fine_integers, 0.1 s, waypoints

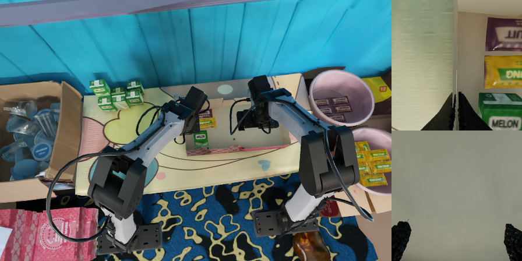R 346 -213 27, 11 0 -99, -3 -100 0, 93. L 354 44 50, 26 1 -97, -2 -100 -2, 6. Camera 33 24 872, 35 -2 -94, -10 -99 -2
34564,-21263,2746,31340,-453,1652,9298,35382,4421,5009,-31004,311,-4033,592

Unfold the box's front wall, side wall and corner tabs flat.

33699,-21218,919,31381,-432,1271,9386,35415,4313,4930,-31059,339,-4024,696
